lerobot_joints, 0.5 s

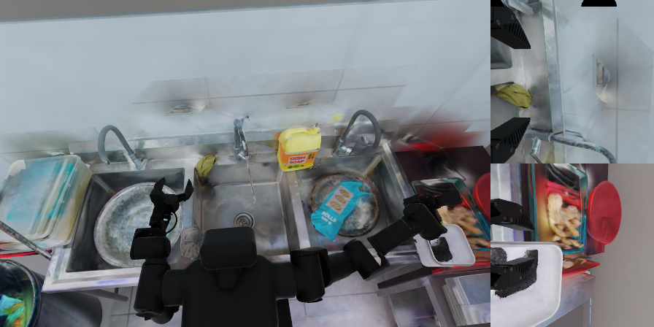R joints -20 -47 -62 -72 -46 66 -61, 203 -912 139, -12 -70 -70, -99 8 9, 49. L joints 6 8 13 -157 13 70 -10, 481 224 231, 96 -16 -25, -17 -99 -1, 108. Camera -118 -50 1254, 53 -3 -84, -8 -100 -2
{"right_j1.pos": -19.8, "right_j2.pos": -47.4, "right_j3.pos": -62.1, "right_j4.pos": -72.1, "right_j5.pos": -46.0, "right_j6.pos": 66.0, "right_j7.pos": -60.7, "right_grip.pos": 45, "left_j1.pos": 5.9, "left_j2.pos": 8.3, "left_j3.pos": 12.7, "left_j4.pos": -157.1, "left_j5.pos": 12.8, "left_j6.pos": 70.0, "left_j7.pos": -10.1, "left_grip.pos": 100}

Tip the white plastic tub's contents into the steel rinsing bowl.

{"right_j1.pos": -17.5, "right_j2.pos": -46.7, "right_j3.pos": -61.2, "right_j4.pos": -69.0, "right_j5.pos": -44.5, "right_j6.pos": 61.6, "right_j7.pos": -57.2, "right_grip.pos": 7, "left_j1.pos": 5.9, "left_j2.pos": 8.3, "left_j3.pos": 12.7, "left_j4.pos": -157.1, "left_j5.pos": 12.8, "left_j6.pos": 70.0, "left_j7.pos": -10.1, "left_grip.pos": 100}
